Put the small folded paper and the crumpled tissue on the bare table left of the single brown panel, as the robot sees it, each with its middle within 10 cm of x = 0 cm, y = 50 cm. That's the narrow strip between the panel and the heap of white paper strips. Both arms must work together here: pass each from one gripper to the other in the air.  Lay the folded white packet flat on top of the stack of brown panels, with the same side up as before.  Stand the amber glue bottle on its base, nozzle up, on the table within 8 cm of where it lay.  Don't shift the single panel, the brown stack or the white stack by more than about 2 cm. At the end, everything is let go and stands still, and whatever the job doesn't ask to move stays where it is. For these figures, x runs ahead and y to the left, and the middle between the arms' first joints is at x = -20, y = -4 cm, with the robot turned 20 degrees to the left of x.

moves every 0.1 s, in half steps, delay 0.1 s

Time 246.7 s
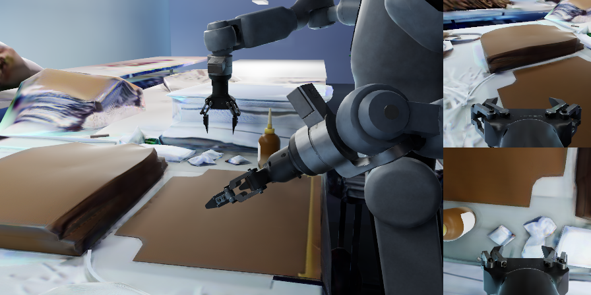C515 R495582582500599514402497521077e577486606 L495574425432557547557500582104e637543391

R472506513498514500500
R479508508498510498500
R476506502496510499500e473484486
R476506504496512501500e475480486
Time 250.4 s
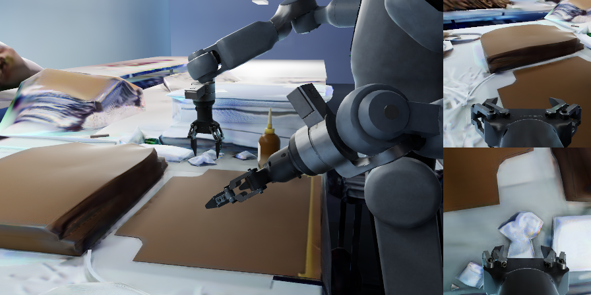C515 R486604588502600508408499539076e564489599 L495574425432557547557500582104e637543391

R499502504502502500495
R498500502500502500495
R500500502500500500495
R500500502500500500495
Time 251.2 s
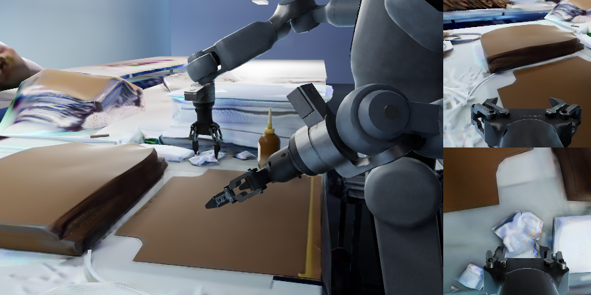C515 R486604588502600508408499540066e563488598 L495574425432557547557500582104e637543391

R500500502500500500495
R500500500500500500495
R500500500500500500495
R500500500500500500495
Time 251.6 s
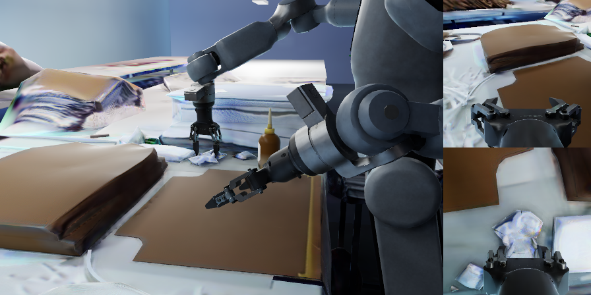C515 R486604588502600508408499540060e563488598 L495574425432557547557500582104e637543391

R500500500500500500495
R500500500500500500495
R500500500500500500495
R500500500500500500495
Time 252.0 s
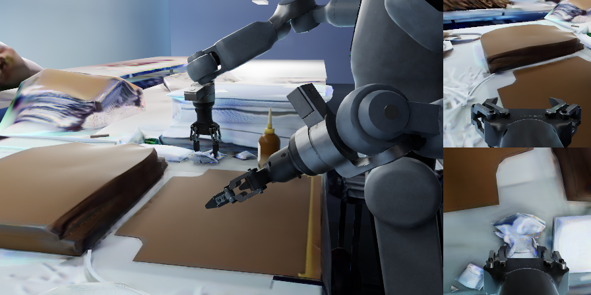C515 R486604588502600508408499540056e563488598 L495574425432557547557500582104e637543391

R500500500500500500509
hold
hold
hold
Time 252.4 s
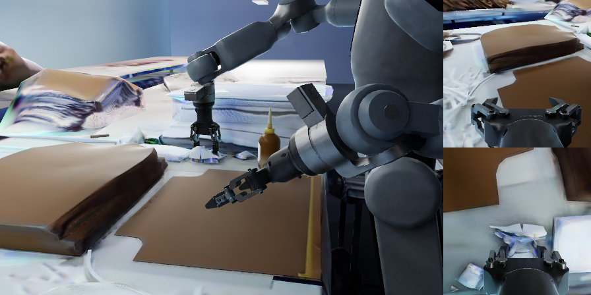C515 R486604588502600508408499540056e563488598 L495574425432557547557500582104e637543391

hold
hold
R500498500
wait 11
R500496500500500500522
R500492500500500500522
R505494507500500500515
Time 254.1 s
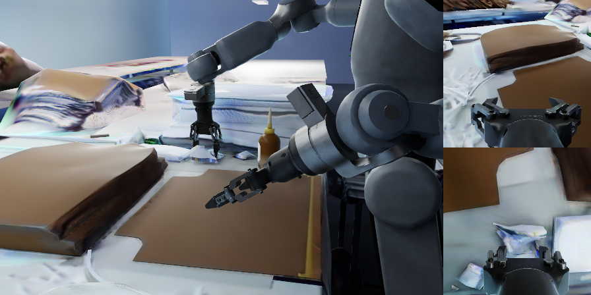C515 R486603588502600508408499540073e563488599 L495574425432557547557500582104e637543391

R512500510500500500505
R514502512
R512502510
R505502507
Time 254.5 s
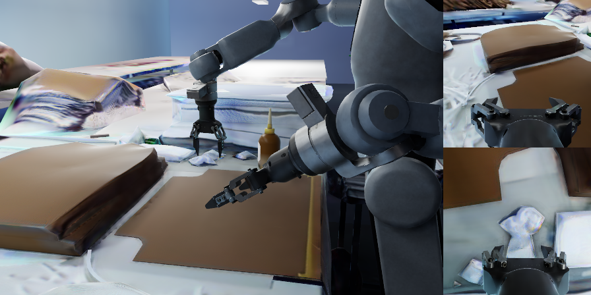C515 R489603590503600508408499540077e565487600 L495574425432557547557500582104e637543391

R503508504e495490497
R500514500e491492494
R500510500
R498504498
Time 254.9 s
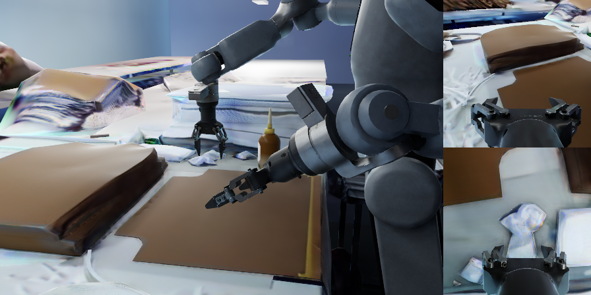C515 R489604591503600508408499540077e565486600 L495574425432557547557500582104e637543391

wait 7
R502500500500500500495
R502500500500500500495
R500500500500500500494
R500500500500500500494
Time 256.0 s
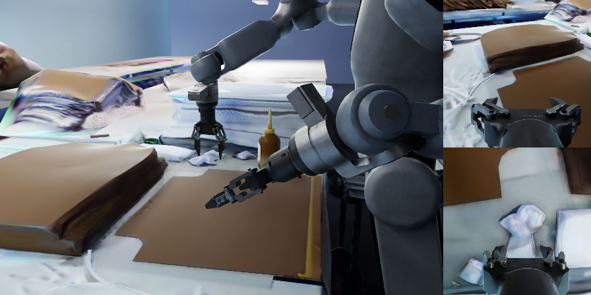C515 R489604591502600508408499540073e564486599 L495574425432557547557500582104e637543391

R500500500500500500494
R500500500500500500494
R500500500500500500494
R500500500500500500494
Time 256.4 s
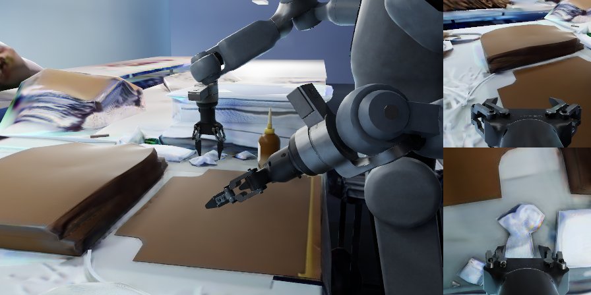C515 R489604591502600508408499540065e564486599 L495574425432557547557500582104e637543391

R500500500500500500494
R500500500500500500494
R500500500500500500494
R500500500500500500494
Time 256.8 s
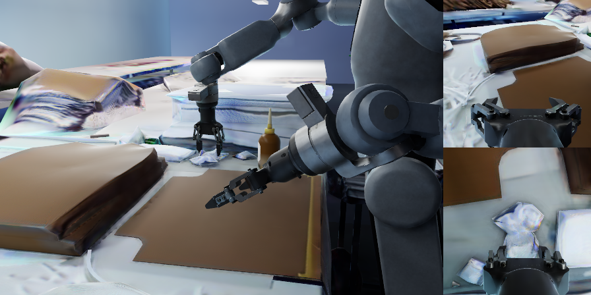C515 R489604591502600508408499540059e564486599 L495574425432557547557500582104e637543391

R500500500500500500494
R500500500500500500494
R500500500500500500494
R500500500500500500494
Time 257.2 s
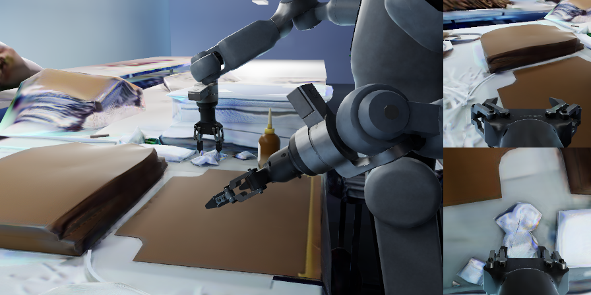C515 R489604591502600508408499540054e564486599 L495574425432557547557500582104e637543391

R500502500500500500494
R500502500500500500494
R500502500500500500494
R500502502500500500495
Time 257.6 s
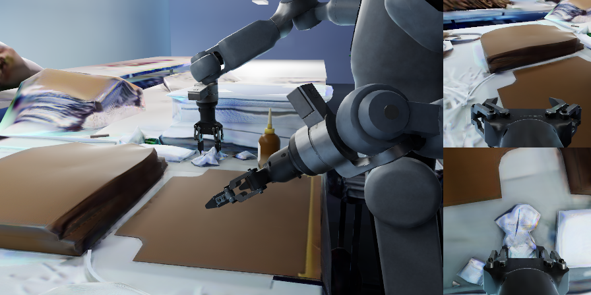C515 R489604591502600508408499540050e564486599 L495574425432557547557500582104e637543391

R500502502500500500495
R500502500500500500507
hold
hold
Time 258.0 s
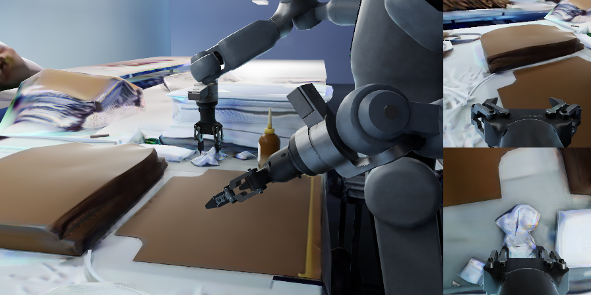C515 R489604591502600508408499540049e564486599 L495574425432557547557500582104e637543391

hold
R502500500500500500504
R502496500
hold
hold
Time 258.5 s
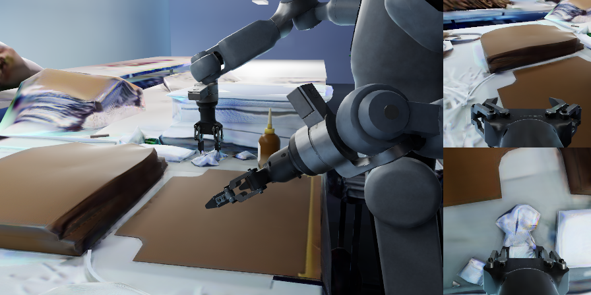C515 R489604591502600508408499540048e565486599 L495574425432557547557500582104e637543391

hold
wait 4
R498488500502500500507
R497478496
R495474495
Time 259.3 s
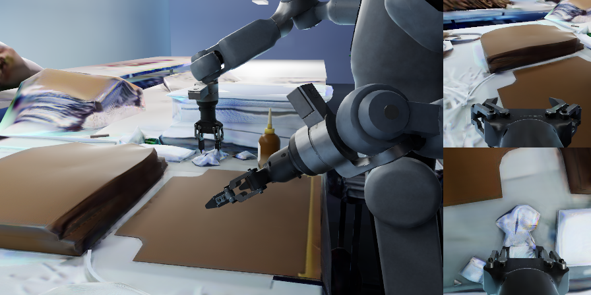C515 R489603591503600509408499540048e565485600 L495574425432557547557500582104e637543391

R497474494
R497474494
R497472494
R499484496
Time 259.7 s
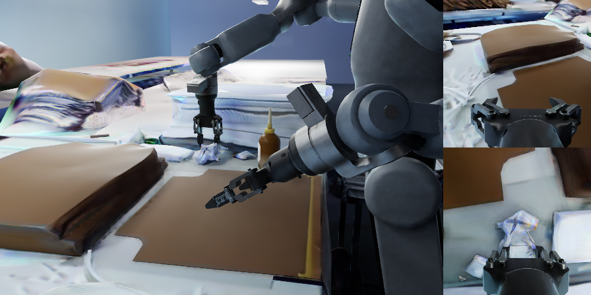C515 R488597589503600509408499540048e565483600 L495574425432557547557500582104e637543391

R500494500
hold
hold
hold
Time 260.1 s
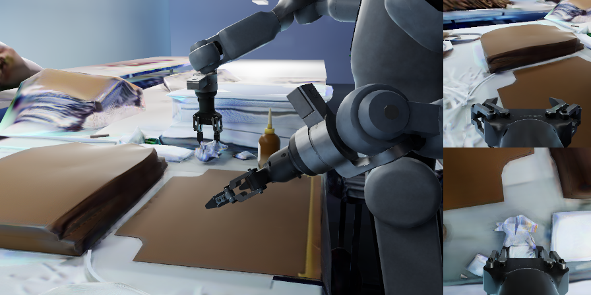C515 R488596589502600509408499540048e565481600 L495574425432557547557500582104e636543389

hold
R496476487 L500490522498510498500
R493452471 L500480545495522497500
R489446451496494503500 L500472555496526499500e451484419
R493456436494490503500 L499474553496524499500e447480420
R498474452496492501500 L502488534496516499500
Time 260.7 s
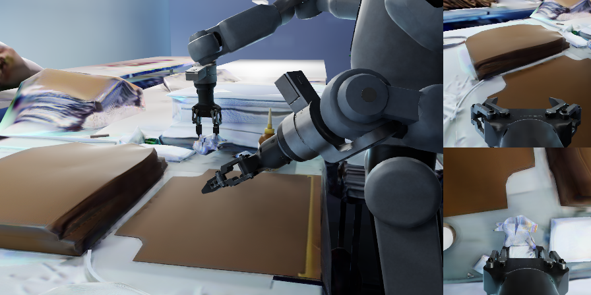C515 R488587582502600507407499537048e566477599 L495570435442560555569501572104e627541377

R498472452496492501500 L498484537496516499500
R497466440494490501500 L498480549495520497500
R497472448496492503500e492470489 L497482539496516501500
R499476447496490503500e490470488 L502490536496516499500
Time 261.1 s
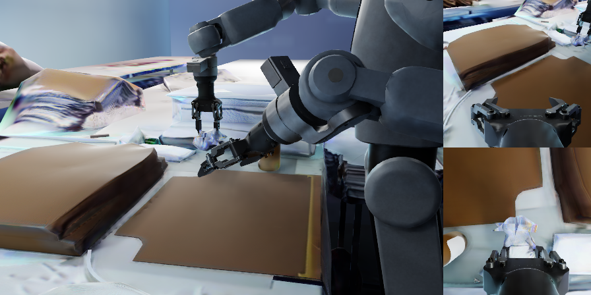C515 R488581572501600504405500533048e565474599 L495567443449562559577502564104e615534362

R502474443496488501500 L500484545495518497500e414426416
R500478443496488501500 L500488536494516499500e418430427
R500478441494488501500 L501490538494516499495
R502476433494488501500 L500486547495518497495
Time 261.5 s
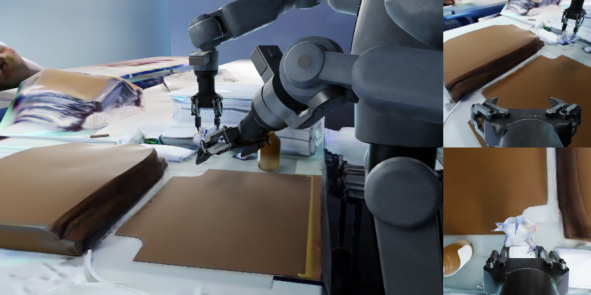C515 R488578563500600502404500526048e564470597 L495564450456564563583502556103e602524350

R499476439494488503500e487474486 L497484539496518499495e410446461
R501478437494488503500e487472482 L494486538496516499495e409444469
R503478437496488501500 L492484546495518497500
R504482440496488501500 L493486540496516499500
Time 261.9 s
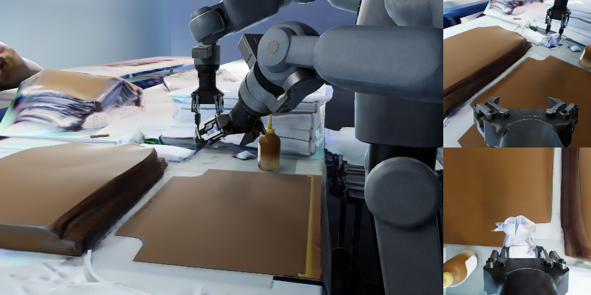C515 R489573550499600498402500519048e562466595 L495560460466566567590502544097e583513343

R501480439494488501500 L490486538494516499500
R502478433494486501500 L494484548496518499500e391402495
R501480437494488503500e484474476 L490484538496514501500e407400500
R501482437494488503500e483470475 L494490538494514499495
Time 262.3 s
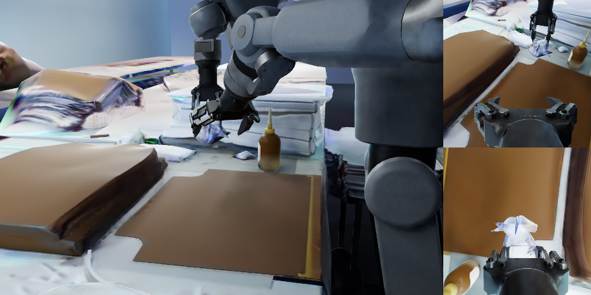C515 R490569536499600493400500510048e559464591 L494556470476568569595502532096e560496342

R501482437496486503500 L492484546495518497495
R504484440496488501500 L490486538496516499500
R503484438494488501500 L488488537494516499500
R501484437494488501500 L493484544496516499500
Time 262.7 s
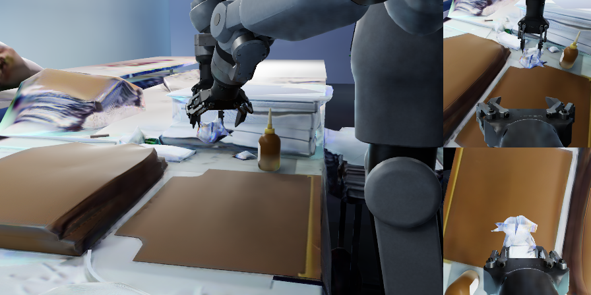C515 R490566526499600490400499503048e556460588 L493554478484571569598501521092e545480346

R501484439494488501500e480472469 L490484538496514501500
R502492463496492501500e489466473 L495494519498508498500e467448530
R498492478500494502500 L493494517498506498495e473450531
R501492473498496502500 L495494517498508500495
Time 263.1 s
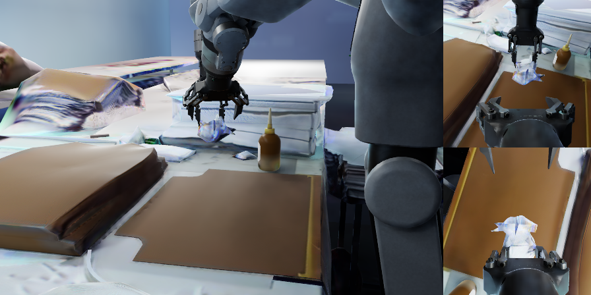C515 R491564516499599487400499496048e553456583 L492551485492572568599500512090e534467355

R500492467498494502500 L495492519498508500495
R501494473e492476477 L495494517498506498500
R500494478498496500500e494470475 L495494515
R498494486 L496496511500504500500
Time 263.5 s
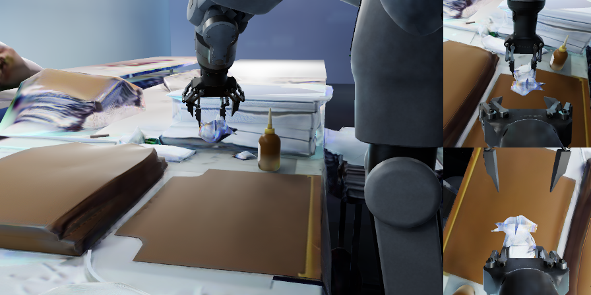C515 R491563511499599485400498493048e552454580 L492550489495573568600500508086e530462359

R498496488500496500500 L497496509e489474518
R498496486 L497496509498504500500e489472520
R500496486498498500500e497478482 L497498507
R499496484e499474480 L497496509498504500500
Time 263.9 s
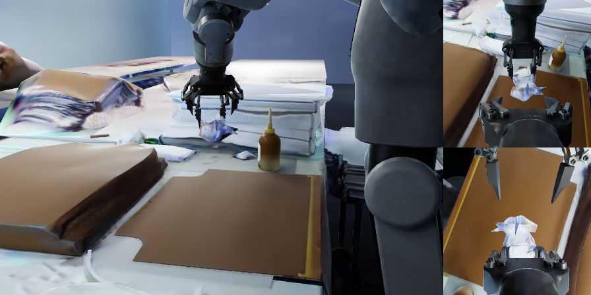C515 R492562508500599484400498491048e551451578 L491549491497573568600500505086e528458363

R497496494 L499498504
hold
hold
hold
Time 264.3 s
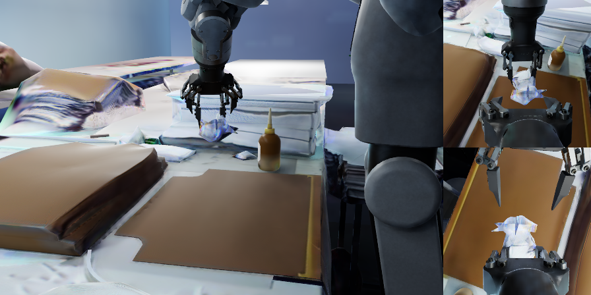C515 R491562508499599484400498491048e551449576 L491548492498574567600500504086e525457365

L501520520
L502536536
L506536532
L502528524
L500524522
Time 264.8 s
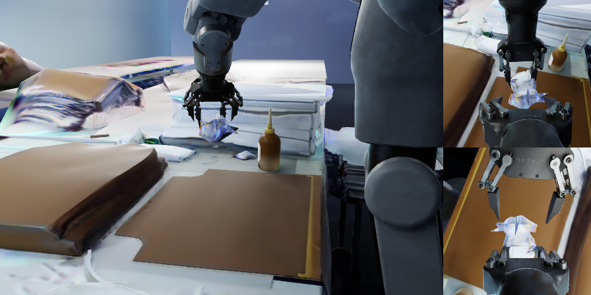C515 R491562507499599484400498491048e551449576 L492554497498574567600500503086e520456370

L500520520502500498500
L499516516
L498514513
L498510511
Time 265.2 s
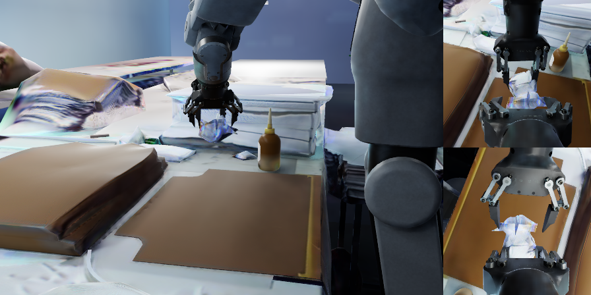C515 R491562507499599484400498491048e551449576 L492559501499573568600499503086e516457374

L497510509
L497508509
L500508510
L500508510
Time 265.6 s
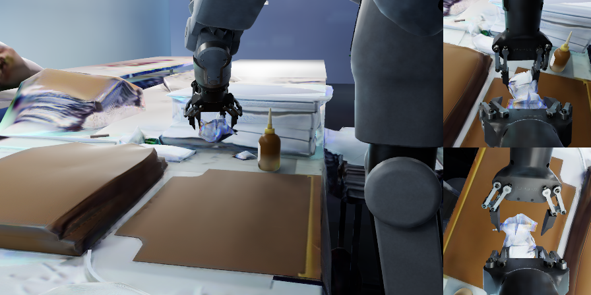C515 R491562507499599484400498491048e551449576 L492560503499573568600499503086e514457376

L499506506
L498502502500500500495
L496500503500500502495
L498500502500500502494
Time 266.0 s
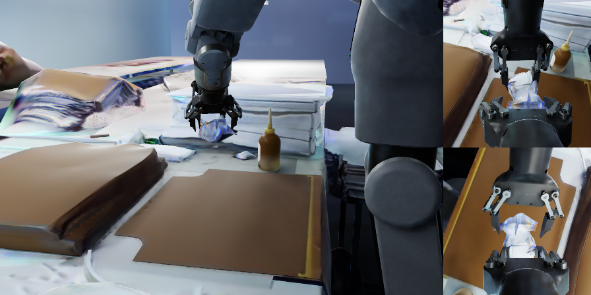C515 R491562507499599484400498491048e551449576 L492561504498573568600499503082e513458378

L500500500500500500494
L500500500500500500494
L500500500500500500494
L500500500500500500494
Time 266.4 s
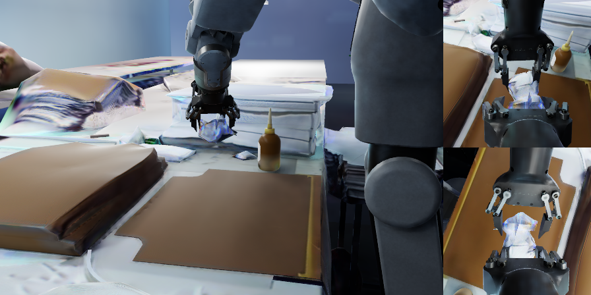C515 R491562507499599484400498491048e551449576 L492561504498573568600499503076e513458378

L500500500500500500494
L500500500500500500494
L500500500500500500494
L500500500500500500494
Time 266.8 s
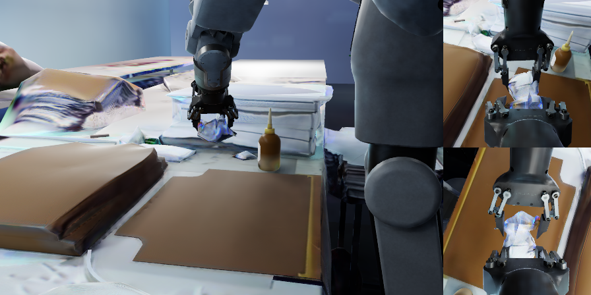C515 R491562507499599484400498491048e551449576 L492561504498573568600499503068e513458378

L500500500500500500494
L500500500500500500494
L500500500500500500494
L500500500500500500494
